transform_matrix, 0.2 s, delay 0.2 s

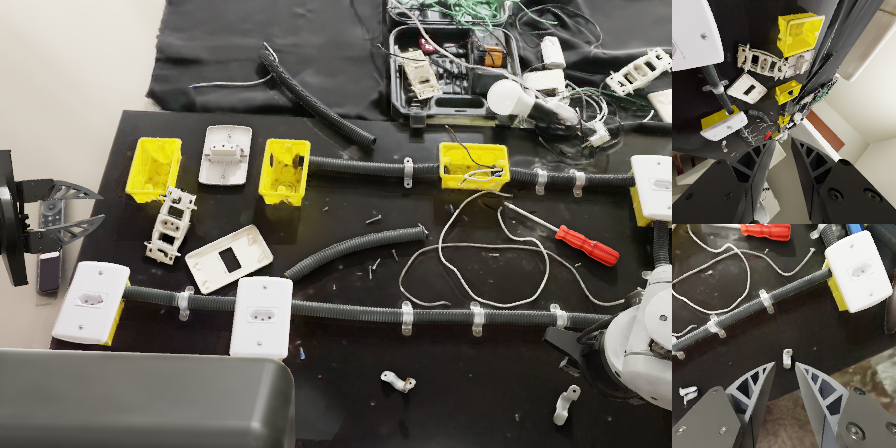R 241 -369 109, 16 -8 -98, -43 -91 0, 25. L 389 230 211, 47 -74 -49, 80 11 59, 29. Camera 29 -79 819, 50 3 -86, 5 -100 0
right matrix: 0.890 -0.425 0.164 0.241 -0.418 -0.905 -0.078 -0.369 0.182 0.001 -0.983 0.109; gripper: 0.025
left matrix: 0.383 0.797 0.468 0.389 0.669 0.110 -0.735 0.230 -0.637 0.594 -0.491 0.211; gripper: 0.029

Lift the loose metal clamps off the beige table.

right matrix: 0.889 -0.429 0.157 0.232 -0.421 -0.903 -0.082 -0.373 0.177 0.007 -0.984 0.109; gripper: 0.026
left matrix: 0.383 0.797 0.468 0.389 0.669 0.110 -0.735 0.230 -0.637 0.594 -0.491 0.210; gripper: 0.030
